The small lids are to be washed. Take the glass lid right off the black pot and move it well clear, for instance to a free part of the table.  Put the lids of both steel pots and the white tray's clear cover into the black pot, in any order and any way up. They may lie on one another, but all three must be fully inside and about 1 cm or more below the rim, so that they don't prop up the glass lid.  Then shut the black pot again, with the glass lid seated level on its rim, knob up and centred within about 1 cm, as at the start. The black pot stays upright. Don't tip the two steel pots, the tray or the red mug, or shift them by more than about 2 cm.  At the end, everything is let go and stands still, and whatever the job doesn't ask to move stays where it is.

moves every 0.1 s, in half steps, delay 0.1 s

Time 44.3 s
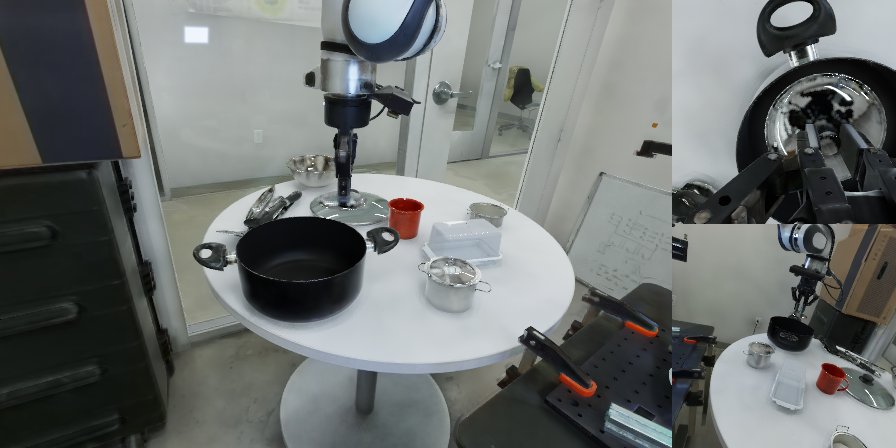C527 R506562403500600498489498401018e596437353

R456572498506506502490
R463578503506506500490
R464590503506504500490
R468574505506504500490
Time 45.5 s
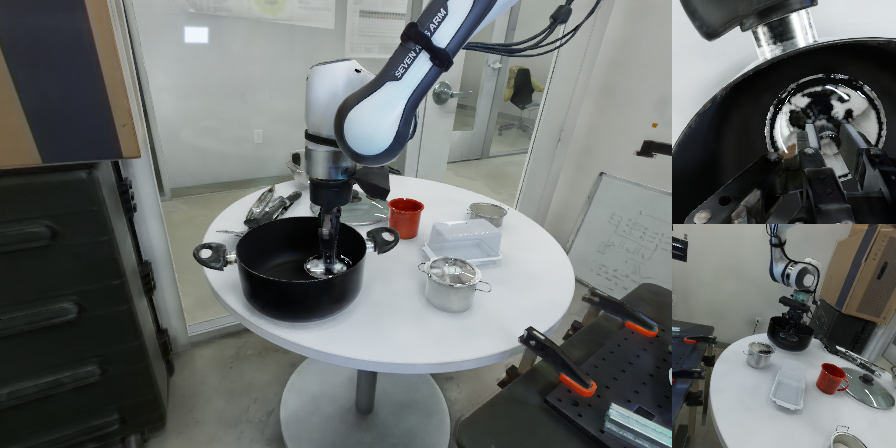C527 R500594399501600497488497401018e583452367

R482542512507504503490
R482536512507504503490
R484532513508504501490
R485526511508504501490
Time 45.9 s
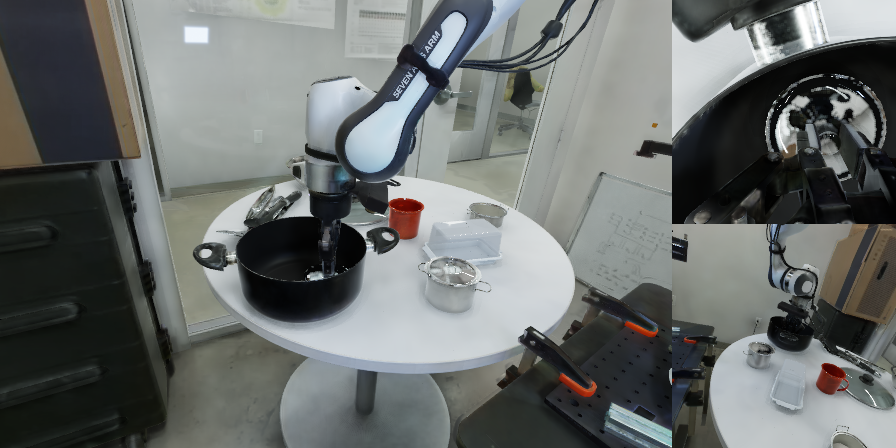C527 R500599399500600497488497401018e581456369

R483524511508504501490
R483524511508504501490
R485526511507504503490
R485528511507504503490
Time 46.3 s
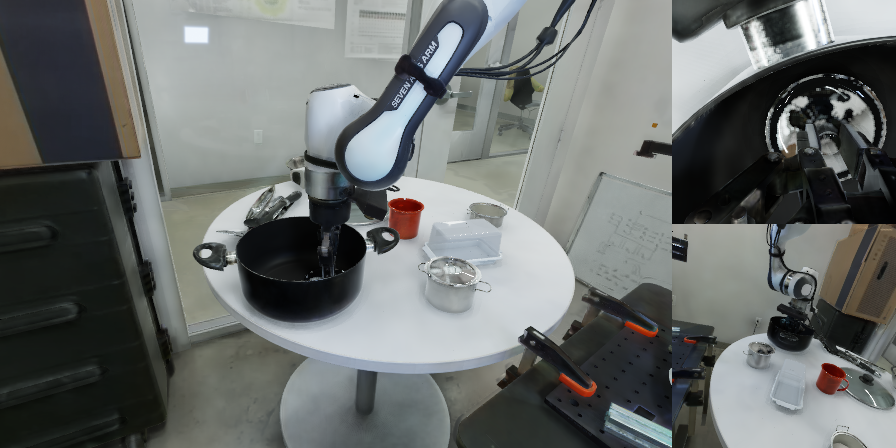C527 R500602399501600497488497401018e580457370

R485524511507504503490
R485518511508502501490
R485512511508502501490
R486508509508502501521
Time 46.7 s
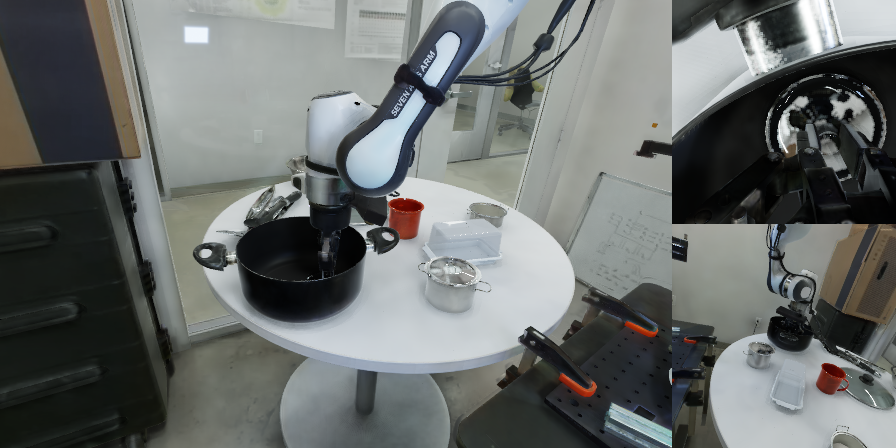C527 R500604399500600497488497401018e579459371

R486506509506504500521
R488506510506504500521
R488506508506504502514
R492506505504502501505
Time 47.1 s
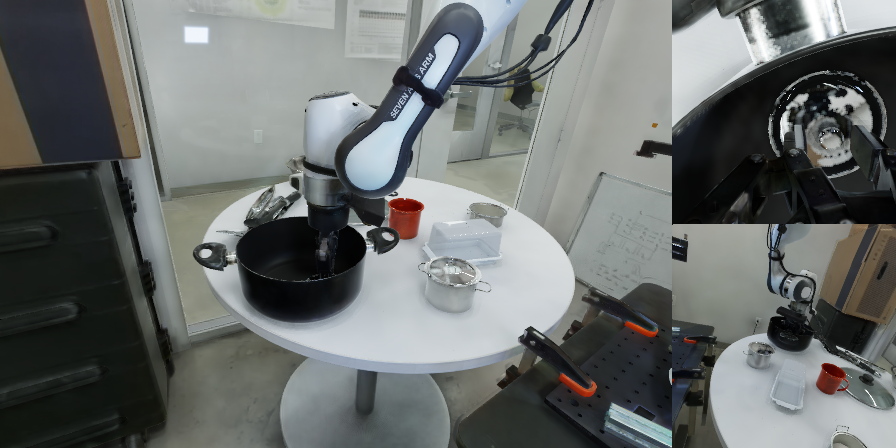C527 R498605400500600499487499401036e578459370

R497504503
hold
hold
hold
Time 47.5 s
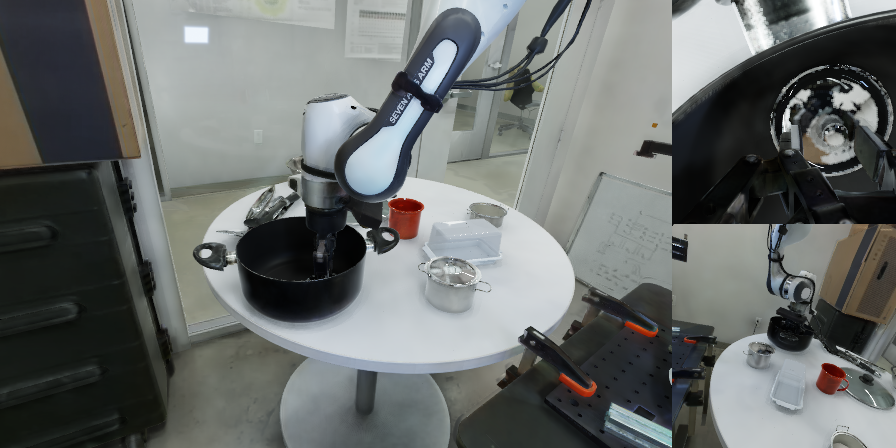C527 R498605400500600501486500401039e577460370

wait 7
R501474498
R501448498
R503400497
R509360493
R533332487
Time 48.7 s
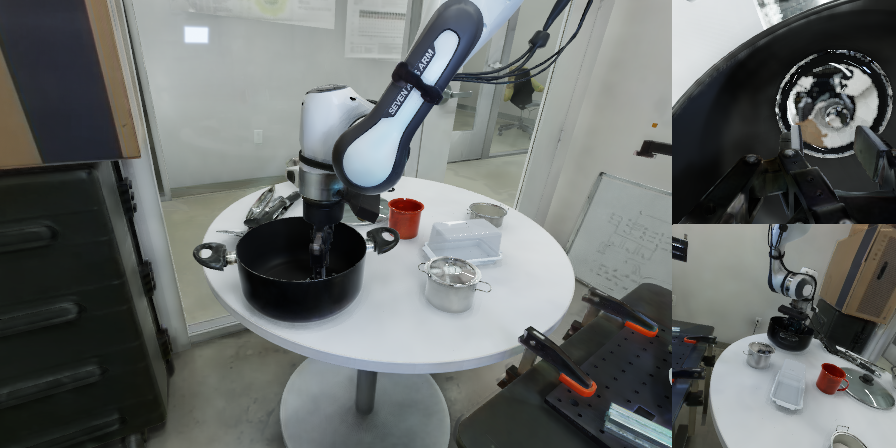C527 R495600402498600502486501401039e579457369

R553322480496498494500
R558368477497496492540
R575388473497496492540
R585402468496496494539
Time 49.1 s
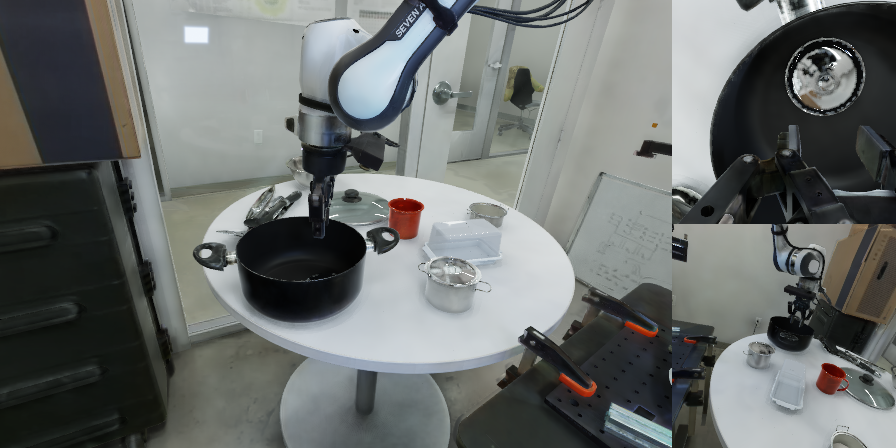C527 R496577403497600503484502401046e588445361

R596416466494512493531
R604424469496530494522
R609442467496542494513
R612456464496550494500
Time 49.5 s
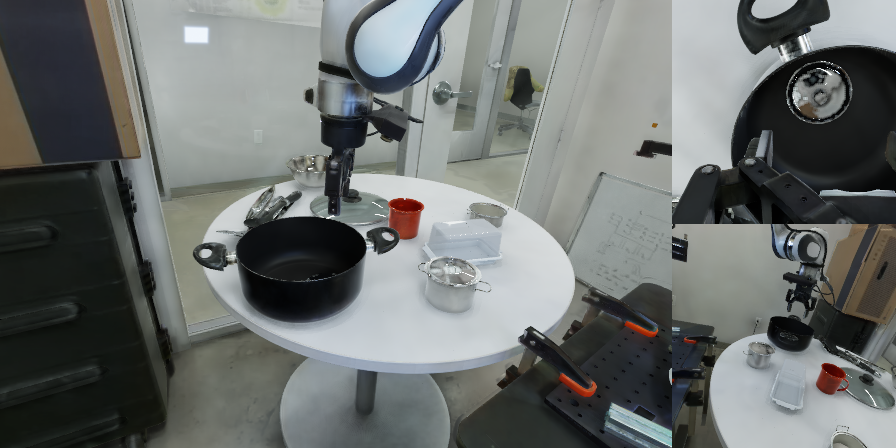C527 R505566402497600502477501403079e595437353

R615474463496554494500
R614484465498558495500
R614494467497558497500
R610502470499560497500
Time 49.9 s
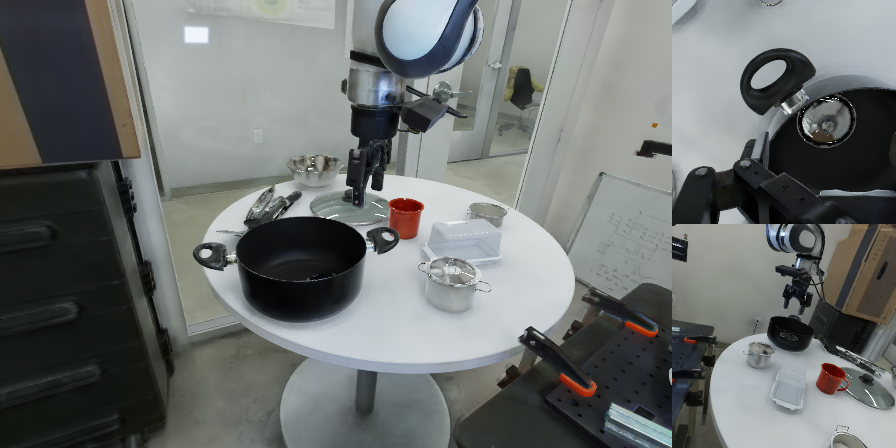C527 R518563399500600501452500412082e601431344

R604510474500558500500
R599514476502558501500
R597518477502558501500
R595520476502558501500
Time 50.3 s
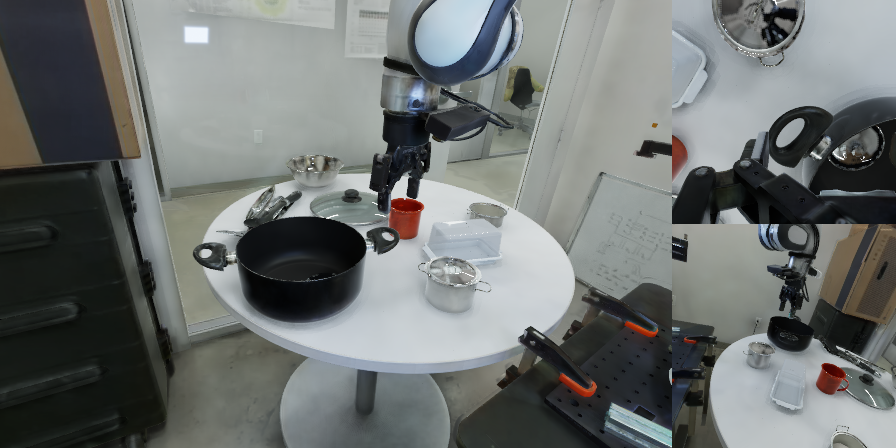C527 R532565397501600500430500429082e605429338

R595524476502558501500
R594524478502560501500
R591526479502554501500
R582524482501546503500
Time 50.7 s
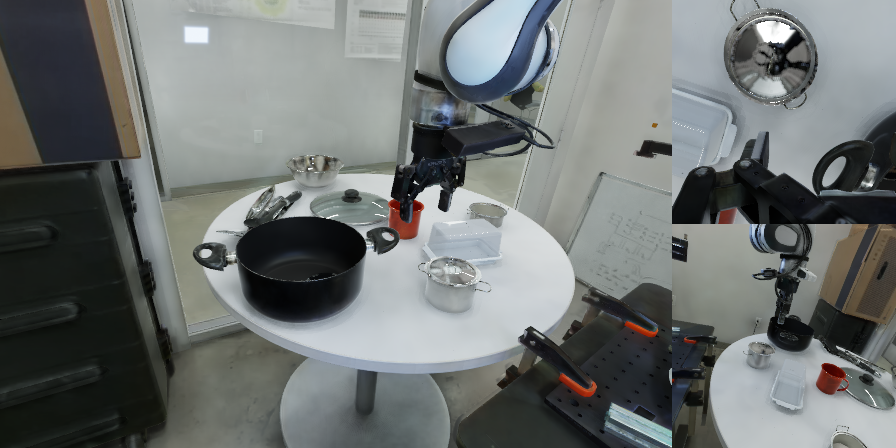C527 R543570395501600500413501451082e607427334

R571520482501536503500
R551512485500524500500
R539512487500514500500
R532512489500508500500
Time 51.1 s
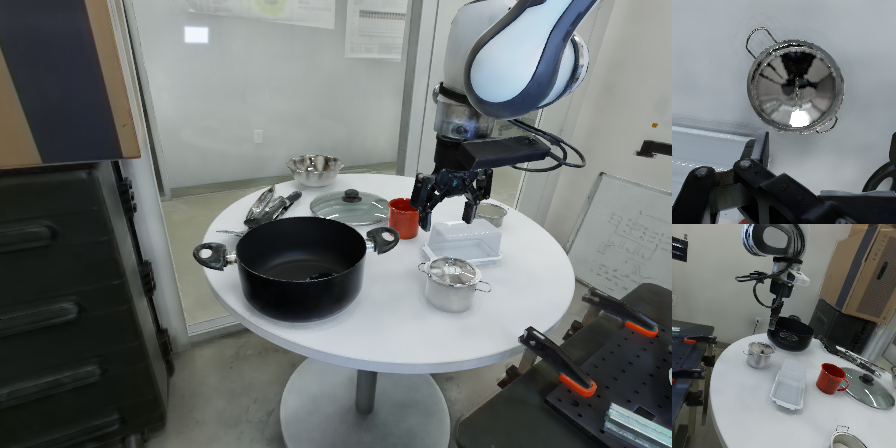C527 R552574394501600500406501466082e609427332

R530514490502506501500
R529514492
R529516492
R528516494
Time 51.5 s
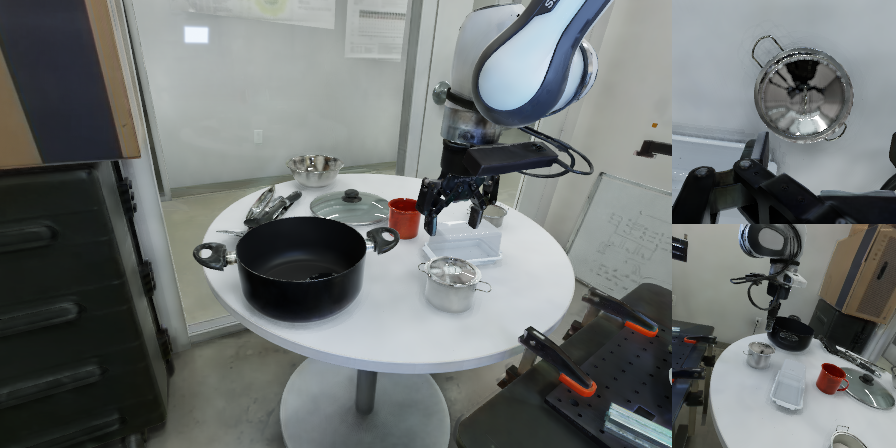C527 R554575393500600501405500468082e609427332

R527516496
R526516495
R520514497
R516510498
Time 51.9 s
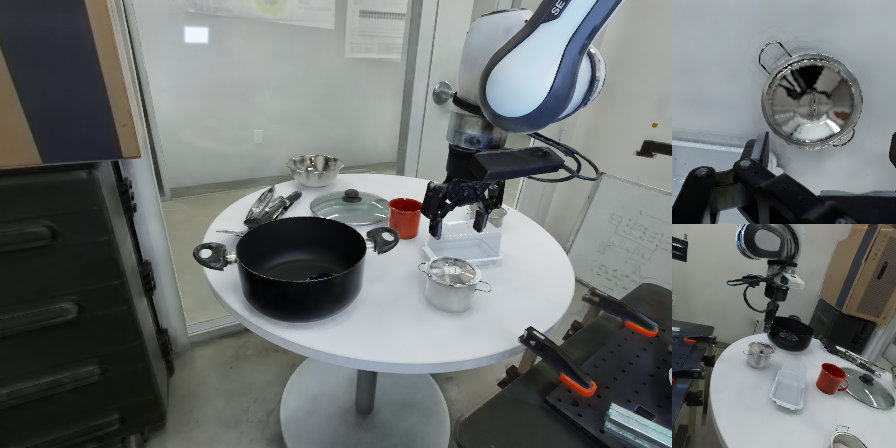C527 R557577393500600501405500469082e609427333

R514508497
R511508498
R511508498
R511508498
R510506497
R507504498
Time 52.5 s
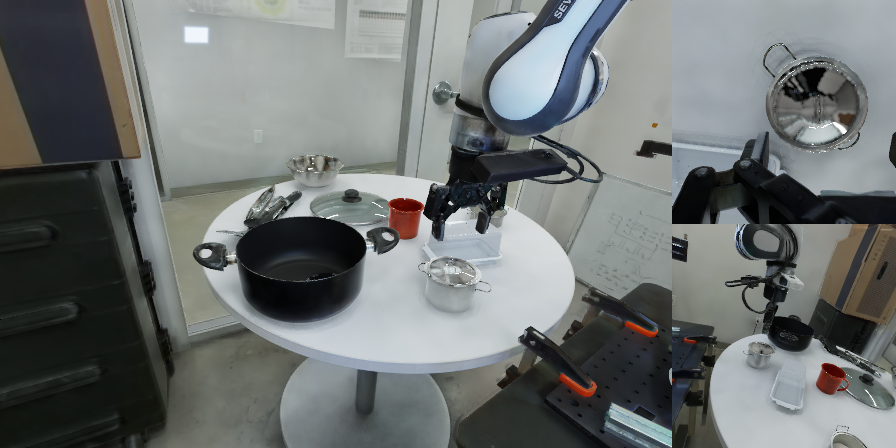C527 R558578392500600501405501469082e609427333

hold
hold
hold
hold
R496518499500500500465
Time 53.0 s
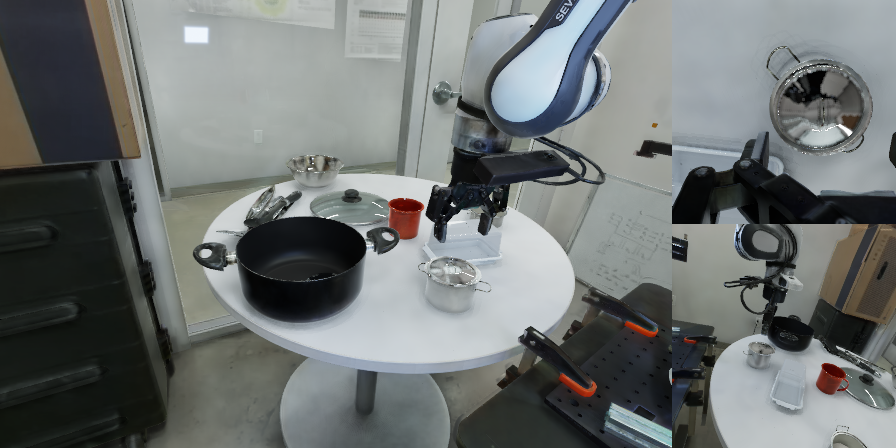C527 R559578392501600501405501469082e609427333

R496536500500500500465
R494552500497502501468
R494562498497504501478
R496560500496504500487
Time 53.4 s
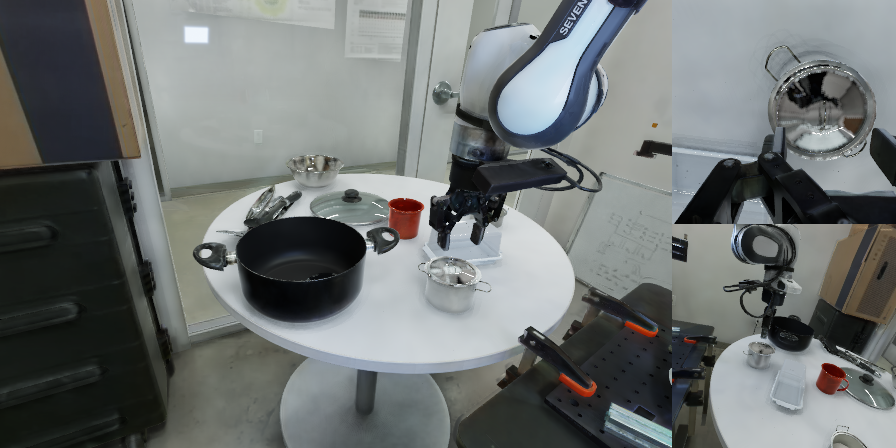C527 R558582392501600502405501469055e608428337

R495554502
R492544505
R488538508
R488524508
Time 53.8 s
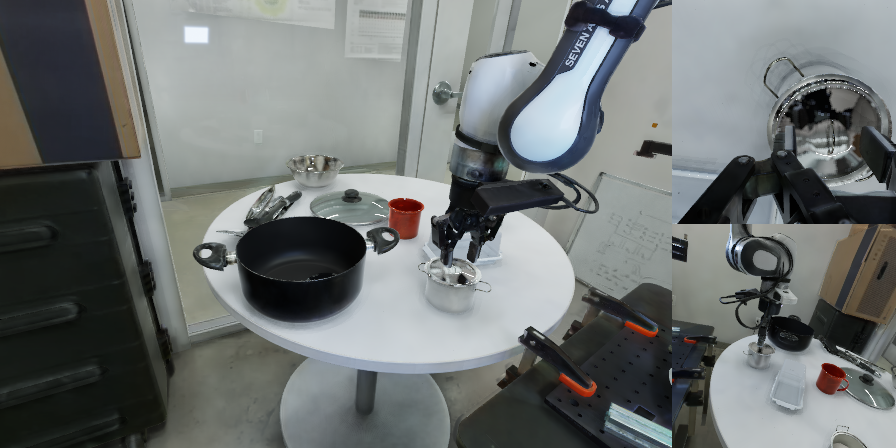C527 R559589391501600500405501469047e606431346

R486514508
R488506508
R488502508
R491500507502500501460
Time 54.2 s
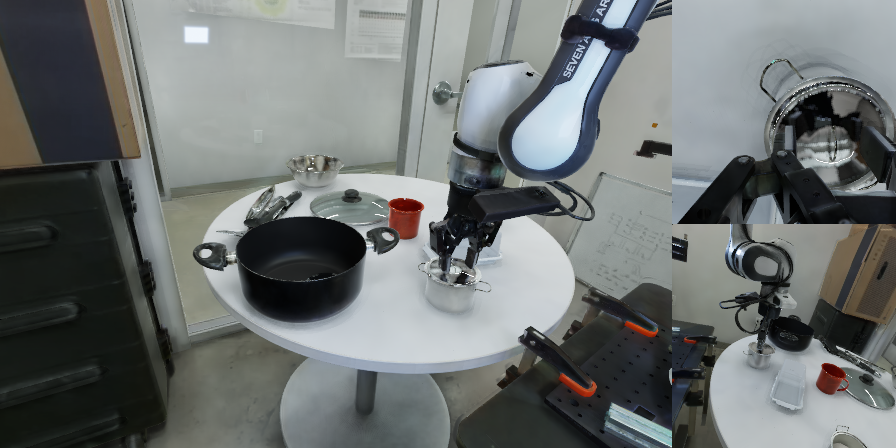C527 R559592391500600500405500470047e605432350

R491500507502500501460
R492500505500500500460
R495500502501500498465
R497500501501500498475
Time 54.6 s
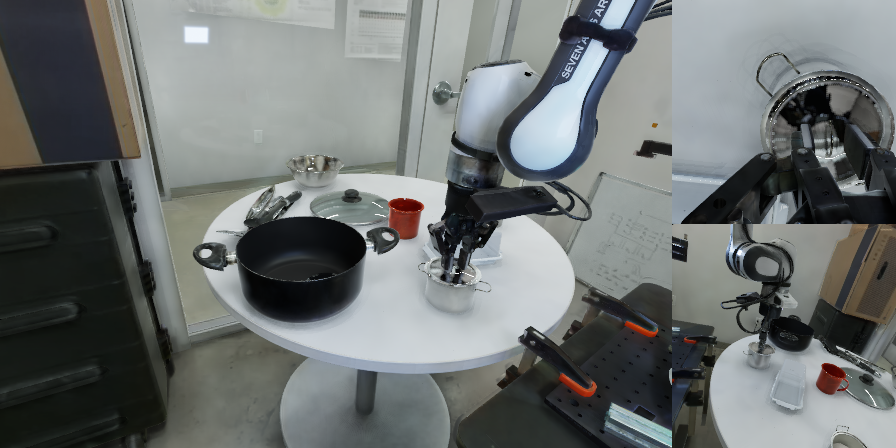C527 R558592392500600501405500470020e605432350

R502500501499500497484
R503500499498500499493
hold
R504500500
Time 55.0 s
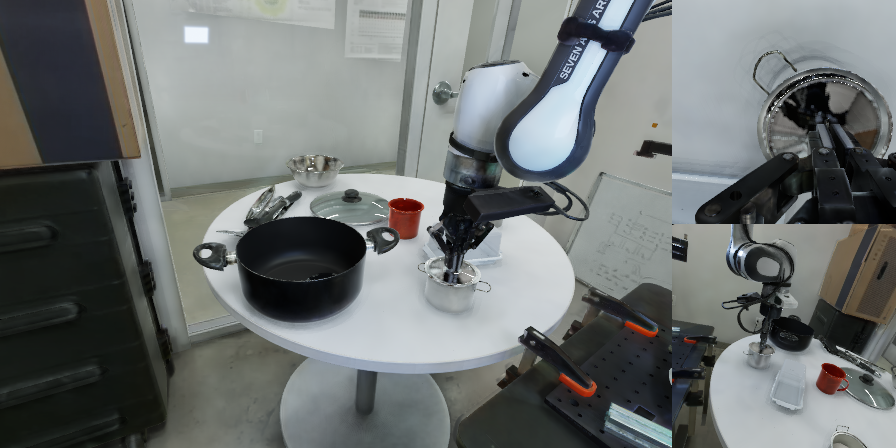C527 R557592392500600501405500470002e605433350

R504500500
R504500500
R504500500
R504500500
hold
R503480497
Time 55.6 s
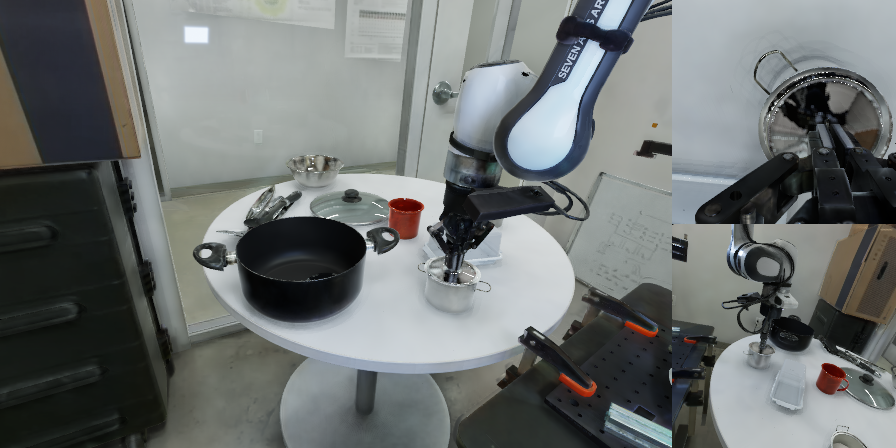C527 R558592393500600500404500470002e605433350

R503462499
R503436499
R502414501
R505424504507498498498
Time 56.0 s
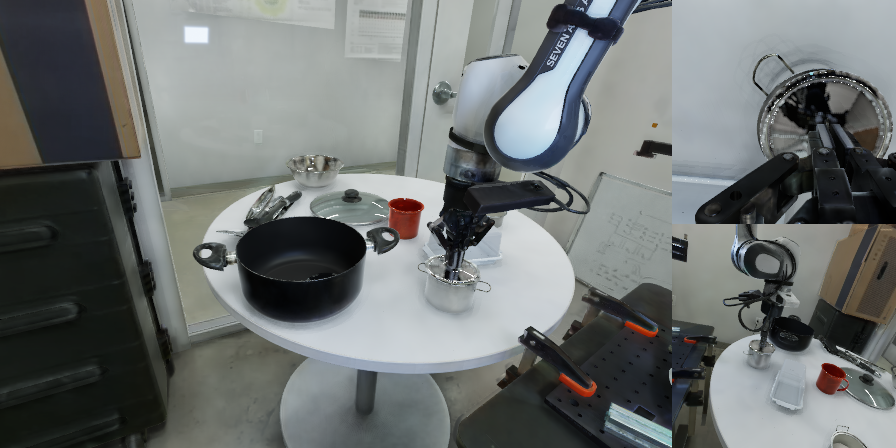C527 R557589392500600497404499471002e606431347

R507444503508498497498
R513466501507498498497
R514484497
R514490497
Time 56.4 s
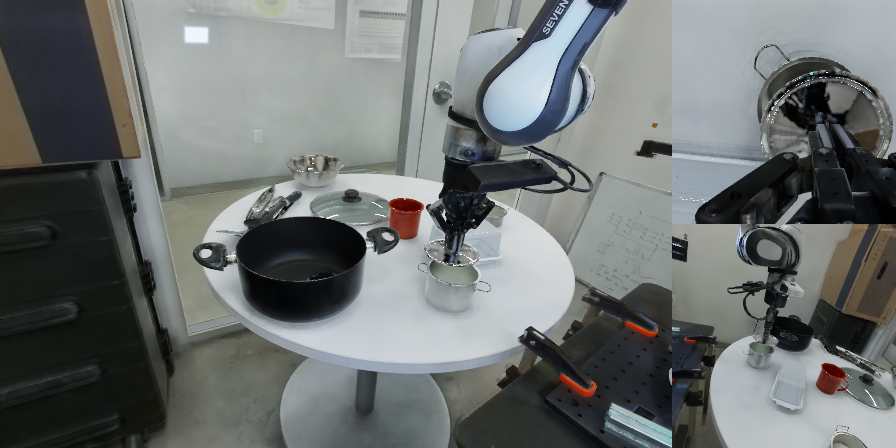C527 R556582393500600498405500470002e608428339

R513490499
R509490499
R506490500
R502492501
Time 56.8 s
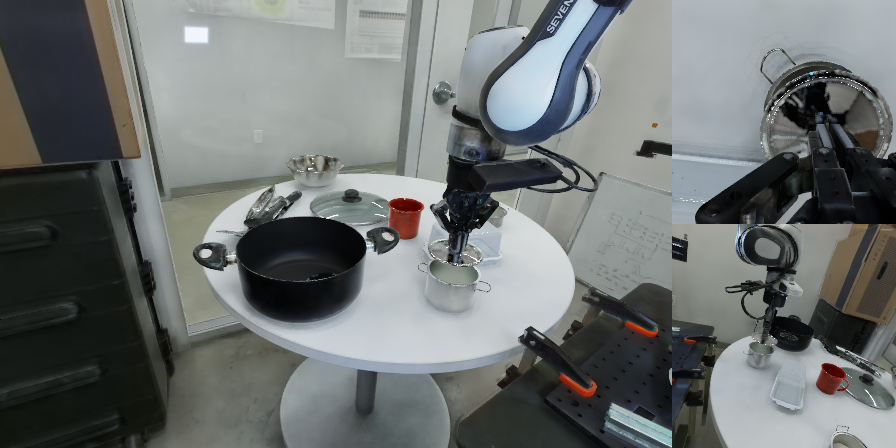C527 R558581392501600499405500470002e608428338

hold
hold
R496502500
R496504500
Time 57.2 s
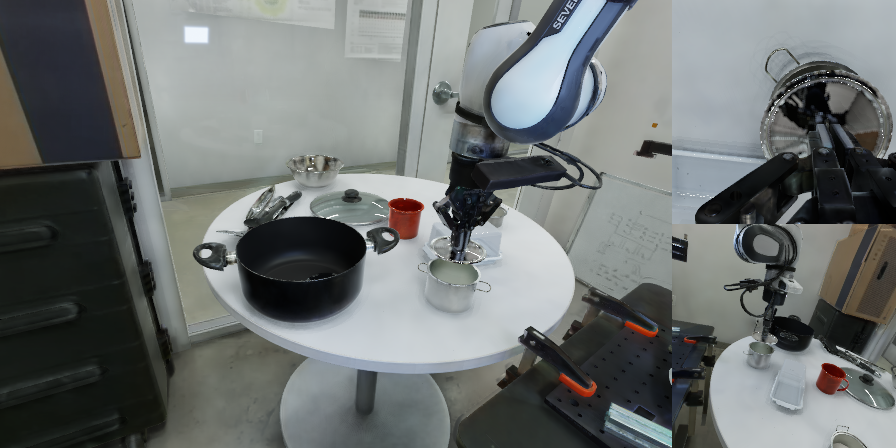C527 R558580392501600500405501470002e609427336

R496504500
R496504500
R496504500
R496504500
R496504500
R496504499
R496504499
R496504499
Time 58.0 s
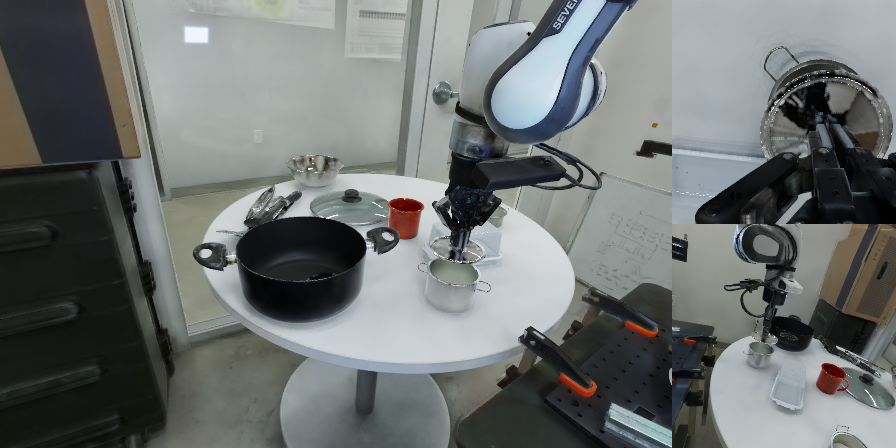C527 R558580392500600500405500470002e609427336

R498504499
hold
hold
hold
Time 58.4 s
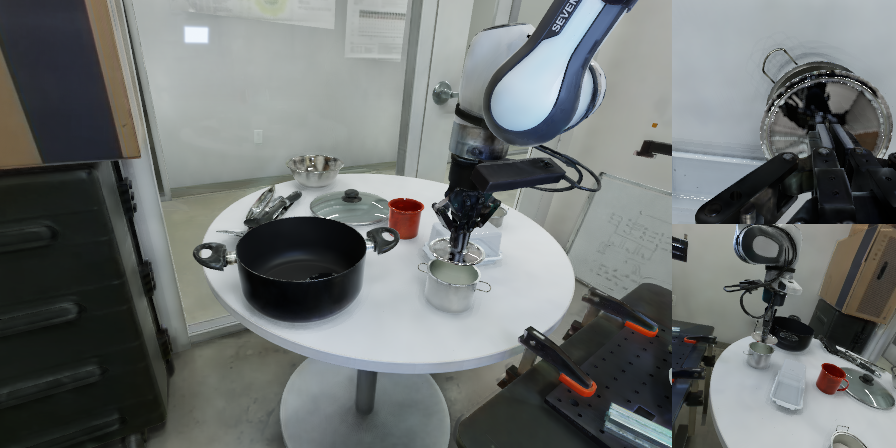C527 R558581392500600500405500470002e608428337

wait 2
R490474503501492498497
R483450504501482498497
R458438503501472498497
R441430503501466498497
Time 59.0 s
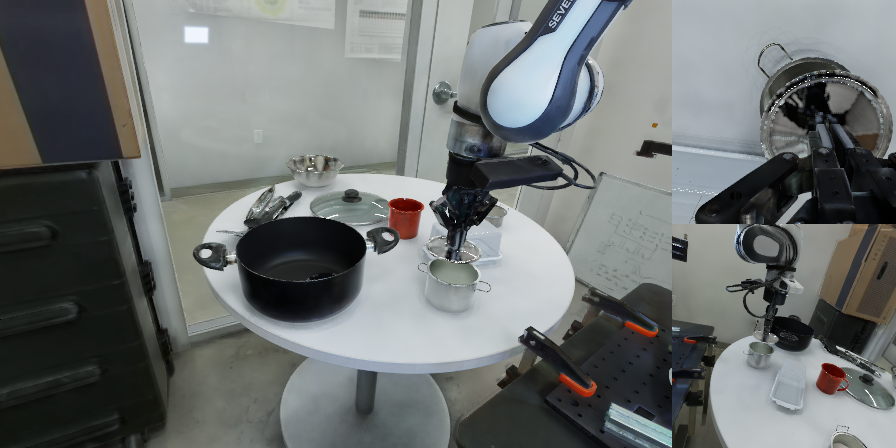C527 R556579393499600500406499465002e608427336

R429432501500464496497
R421448500500464496497
R415464499498464495497
R412478500498462495497
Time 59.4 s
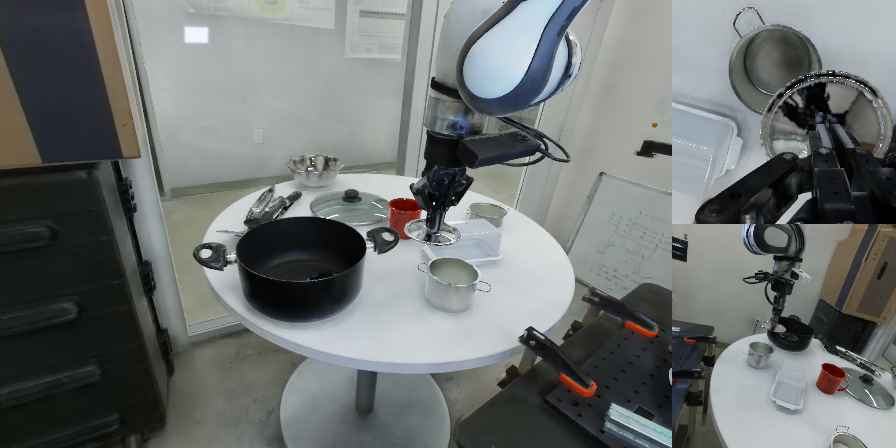C527 R544571393498600502414499449002e608427332

R409494503497460492497
R407504507497460492497
R404510510496462494497
R432510510496472494497
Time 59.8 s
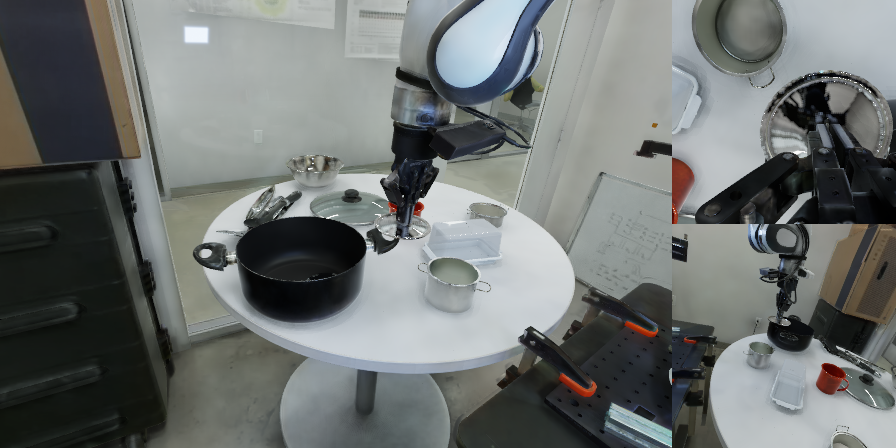C527 R530568392497600503425500433002e605428336

R431512512496472494497
R428514513497470492497
R416514513498464493497
R434510509498474493497
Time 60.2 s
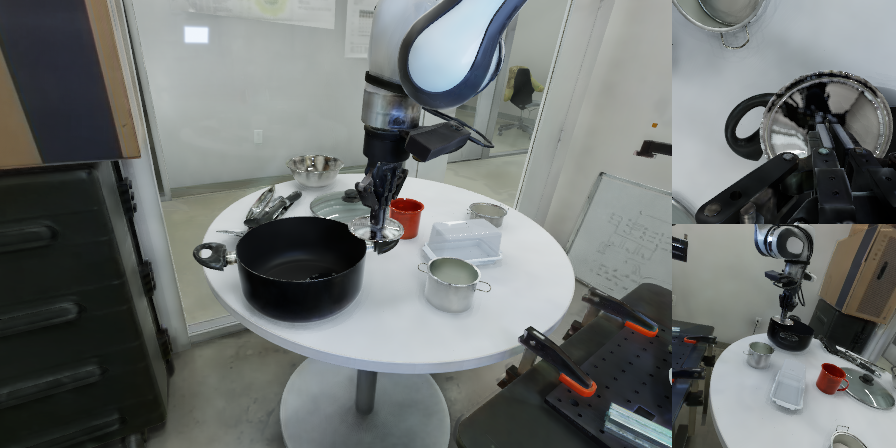C527 R519570393497600502436499423002e600432344

R432512510498472493497
R427514513498470493497
R415514515499464491497
R435512514498474493497
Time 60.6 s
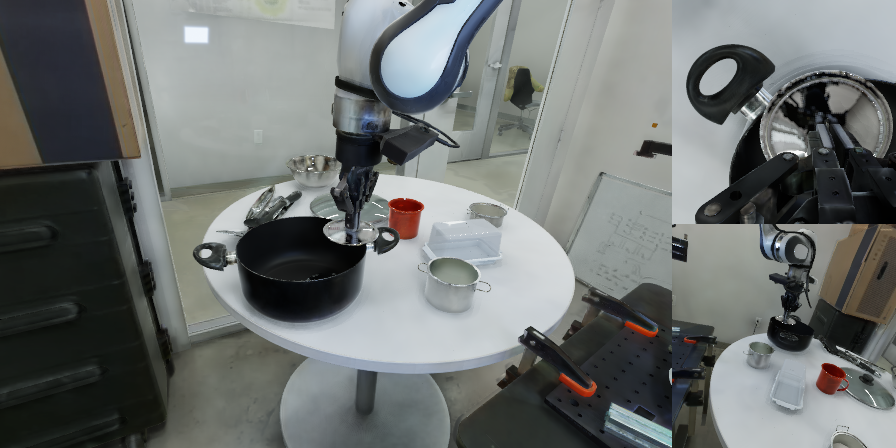C527 R508572393497600501448499415002e595436351

R430514516498474493497
R426516519500470494497
R415516521503466493497
R435512518503474493497
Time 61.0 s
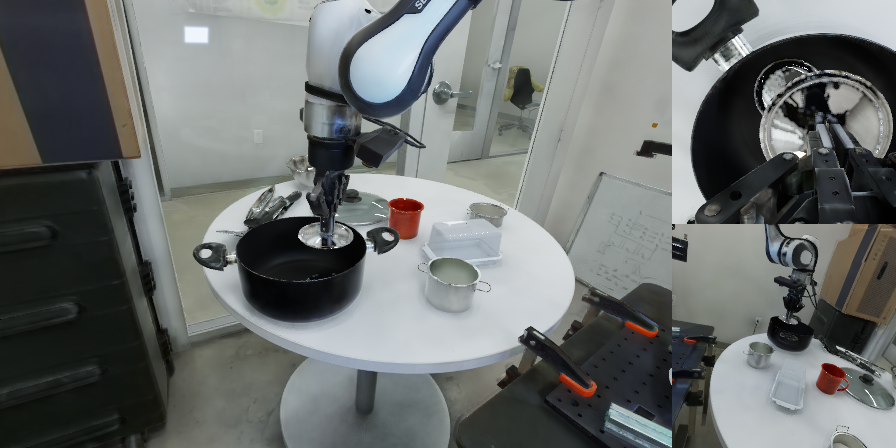C527 R497574393497600500461499408002e590441357

R433522517501472492497
R432530521503470493497
R425536523503466493497
R432558521502472494497
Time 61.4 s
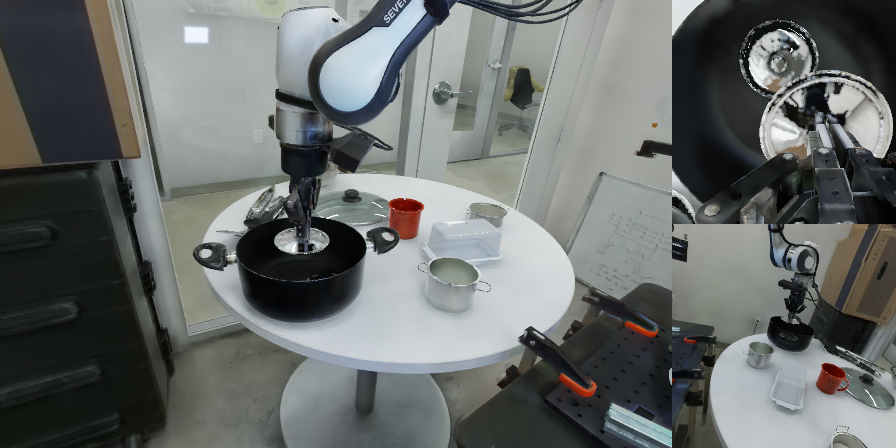C527 R486577392497600500475499403002e583448361

R443576521502482494497
R455590523503488493497
R467572524505492493497
R472568523504494495497
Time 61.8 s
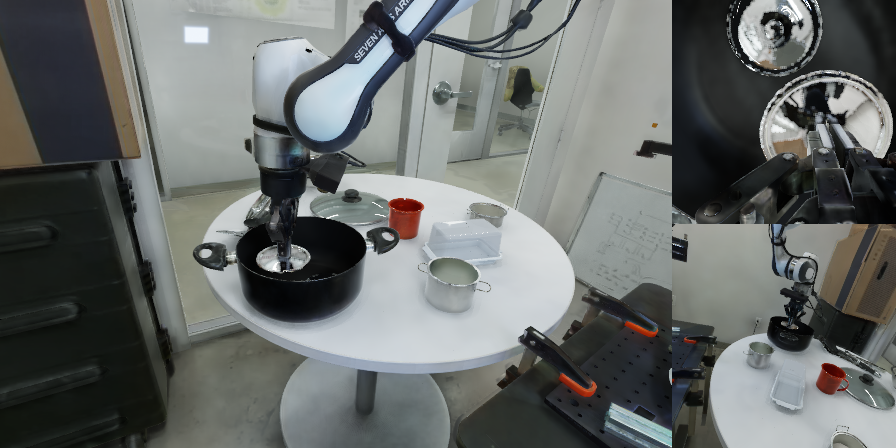C527 R479588392498600498485498401002e576457366

R476558523505498498497
R481552523
R482542523506500500497
R485536522506500500497
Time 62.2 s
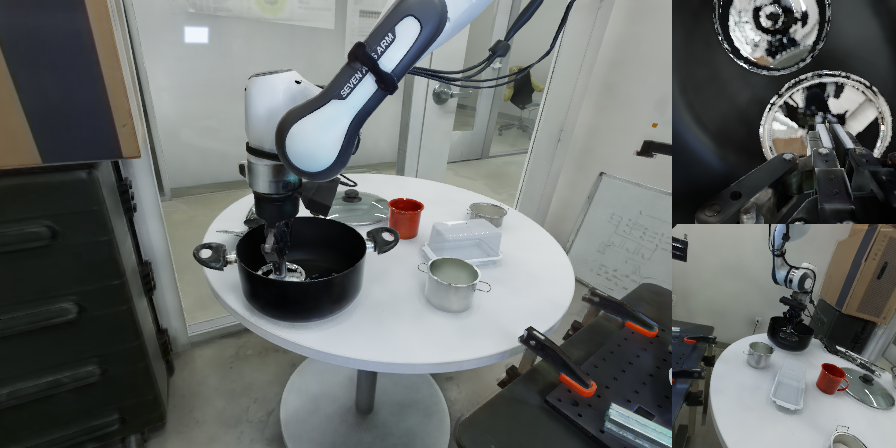C527 R476597392500600498486498401002e571464368

R488530521506500500497
R490526522506500500497
R491518522507502498497
R491516522507502498497
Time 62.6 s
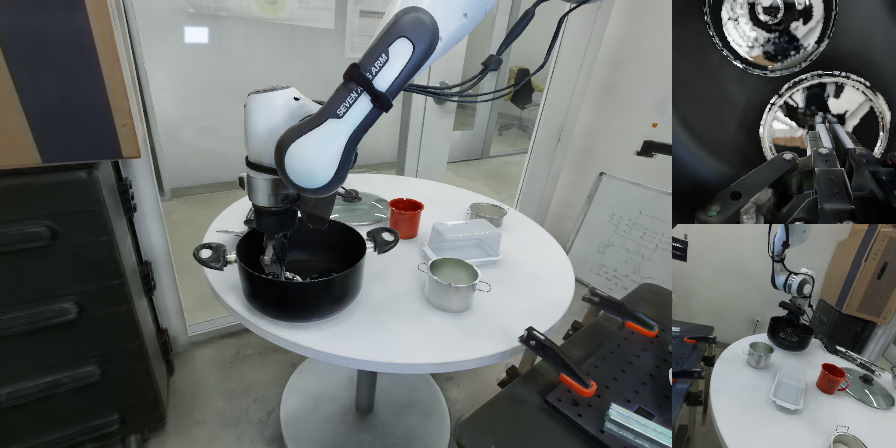C527 R476603392500600497487497401002e569468369

R492514521506502500497
R492514521506502500497
R494516521506502500497
R494512521506502500497
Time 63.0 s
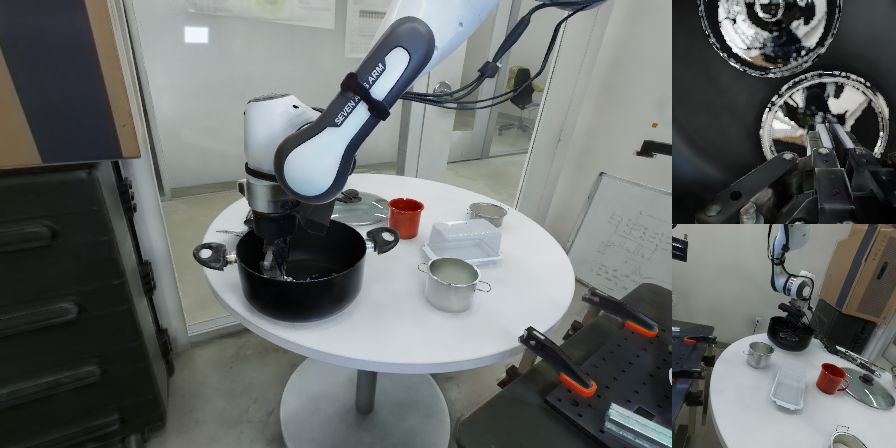C527 R475605392500600497487497401002e568470370

R494508521506502500497
R495504519506502500497
R495504519506502500537
R495504519506502500537
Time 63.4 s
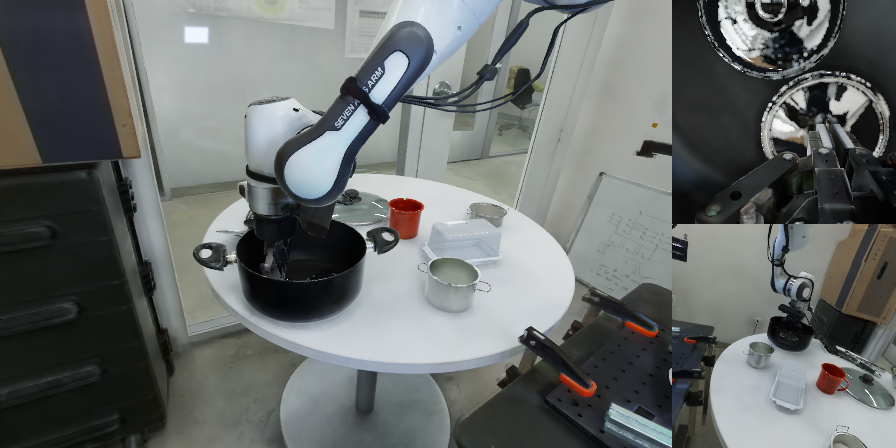C527 R476606392500600497487497401003e568471370

R495502519506502500535
R494500515506502500526
R496498509504502500517
R499498504503502499508
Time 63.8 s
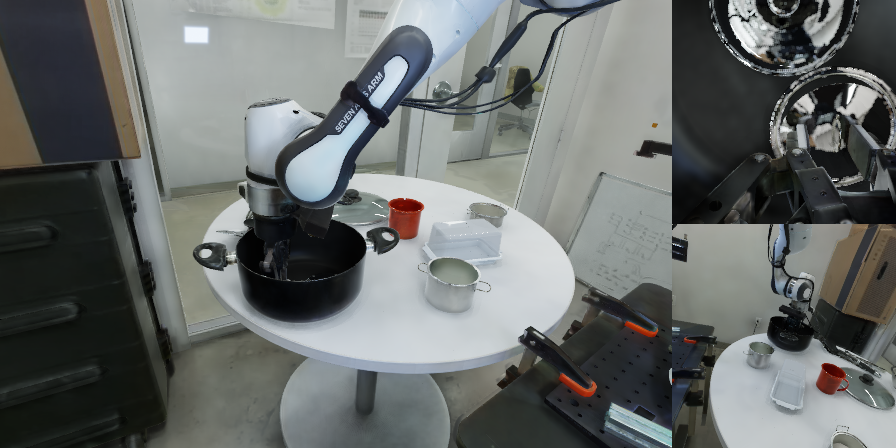C527 R475607394499600499487499401035e568471370

hold
hold
hold
hold
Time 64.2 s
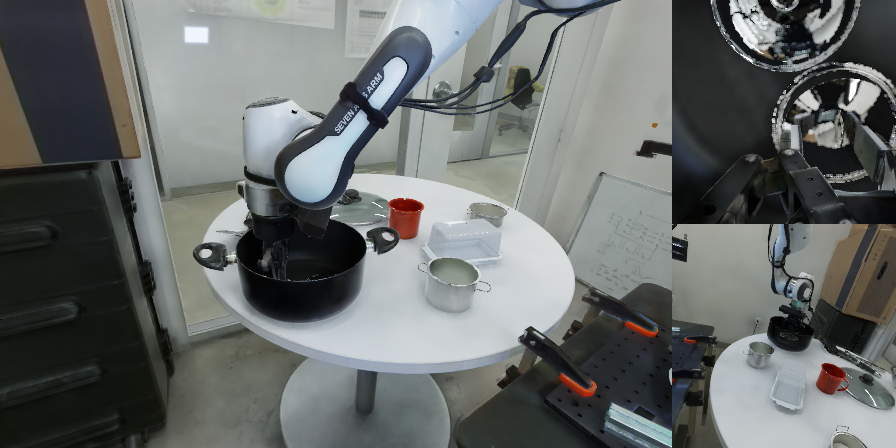C527 R474607394499600500486500401039e567471370

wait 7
R503474499
R504448500
R506402500
R511360498
R522332498498500499540
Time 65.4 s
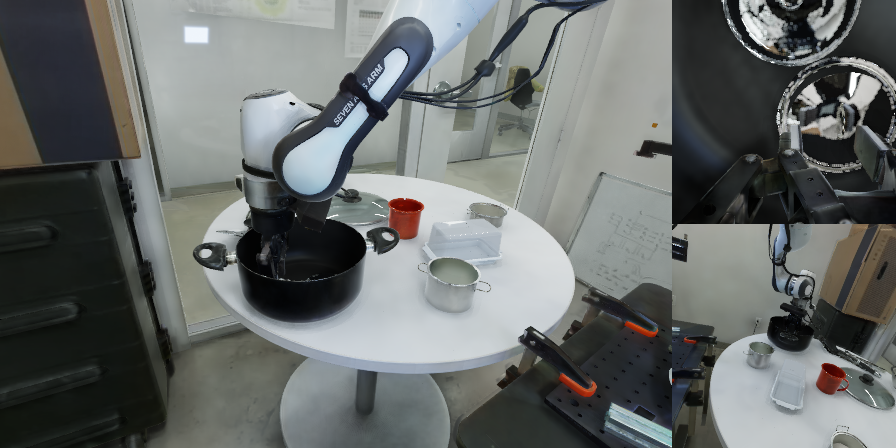C527 R474601396500600502486502401039e569468369

R538322495496498499540
R563350498496492499539
R582382499494486498530
R601432505494484498522
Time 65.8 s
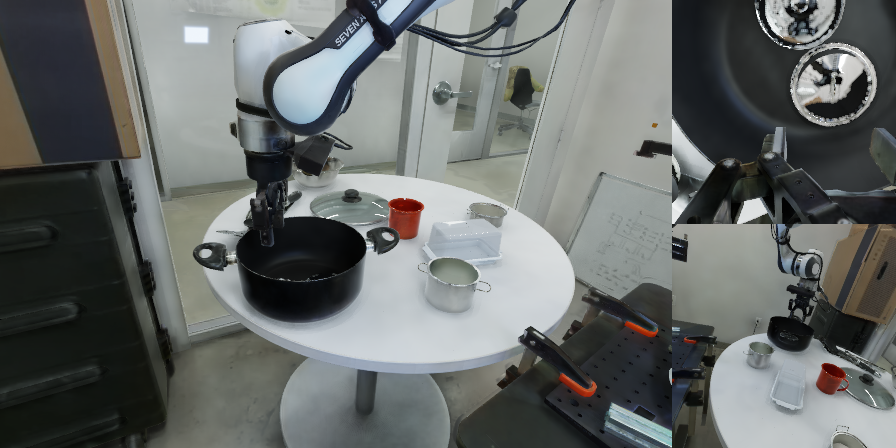C527 R475578398499600503486503401064e576456365

R612470509494484500513
R612492509494484500500
R610498510495484502500
R603498510496484505500
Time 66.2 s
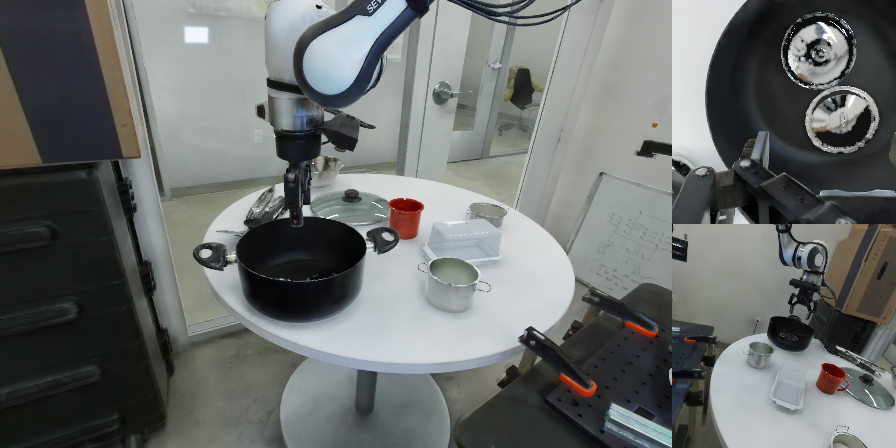C527 R488573402502600502491502400082e584448363

R603494512495484507500
R582492504497486507500
R581490506497486507500
R583490506497486507500
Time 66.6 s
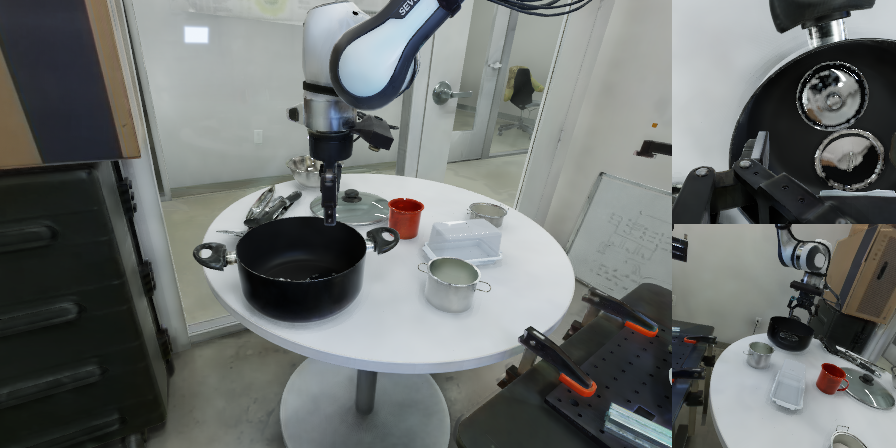C527 R502574406503600501497501400082e591444363

R592490512497484507500
R576490508500486506500
R579492511500486506500
R582492510500486506500
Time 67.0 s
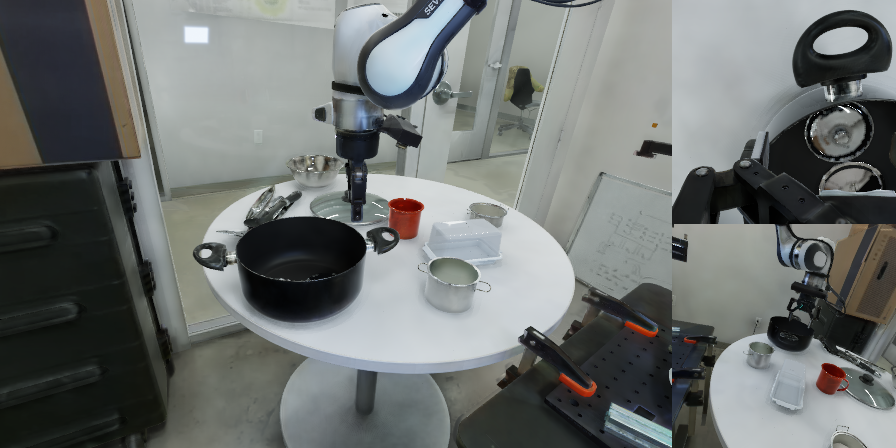C527 R513575410503600501502500400082e596441362

R589492513499486508500
R576492510499488508500
R577492510499488508500
R579494511502486507500
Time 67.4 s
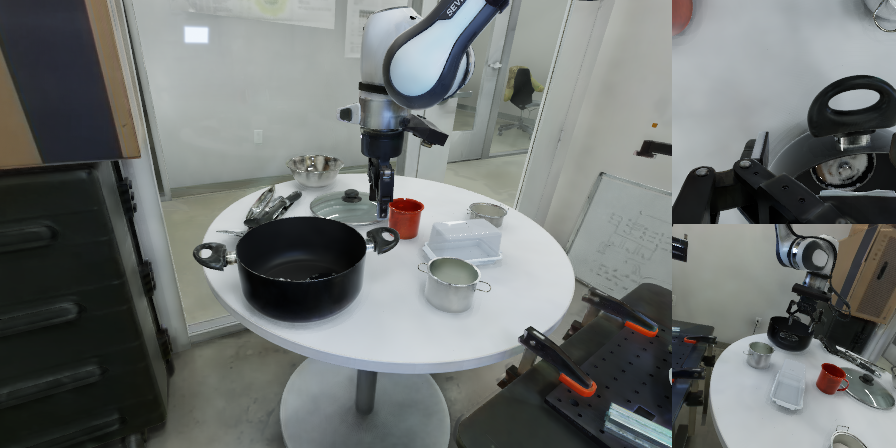C527 R525575414503600500506500400082e601438360

R587494514502484507500
R574494509502486507500
R577494512502488507500
R580496514502486507500
